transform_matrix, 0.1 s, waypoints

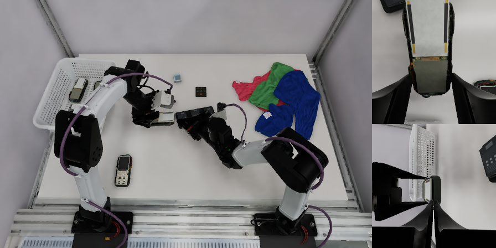R 335 44 122, 78 59 -22, -2 -33 -94, 0. L 354 164 108, -1 -47 -88, -100 1 1, 55. Camera -171 11 964, 50 2 -86, 1 -100 -1
right matrix: 0.631 -0.016 0.776 0.335 -0.736 -0.331 0.591 0.044 0.247 -0.944 -0.220 0.122; gripper: 0.000
left matrix: -0.005 -1.000 -0.013 0.354 -0.882 0.010 -0.471 0.164 0.471 0.009 -0.882 0.108; gripper: 0.055

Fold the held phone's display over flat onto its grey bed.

right matrix: 0.631 -0.011 0.775 0.335 -0.735 -0.329 0.593 0.044 0.248 -0.944 -0.216 0.121
left matrix: -0.060 -0.997 -0.053 0.343 -0.879 0.078 -0.470 0.139 0.472 0.018 -0.881 0.107; gripper: 0.040
